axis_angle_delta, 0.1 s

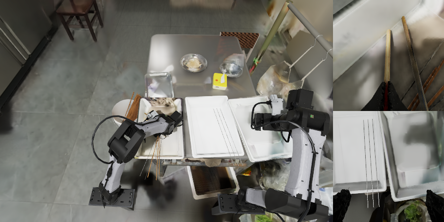R 276 -357 305, 45 0 -89, 0 -100 0, 94. L 384 140 36, 48 46 -75, 70 -71 0, 6. Camera -105 41 951, 55 3 -84, 5 -100 0

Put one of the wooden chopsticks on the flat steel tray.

right position: 0.0 0.0 0.0
left position: 0.1 -0.1 1.9; rotation: 0.30 -0.95 0.00 2.1; gripper: 0.0
